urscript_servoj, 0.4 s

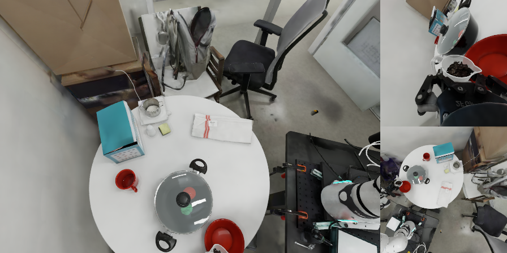R joints 28 38 25 -129 -110 106 40, 471 321 122, 87 -27 -41, -48 -35 -80, 77. Camera 599 211 903, 11 -44 -89, -97 -25 1
servoj([0.4877, 0.6580, 0.4442, -2.2515, -1.9129, 1.8477, 0.6946])
rq_move(32)

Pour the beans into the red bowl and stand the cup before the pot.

servoj([0.5040, 0.6817, 0.4377, -2.2180, -1.9135, 1.8121, 0.6964])
rq_move(147)
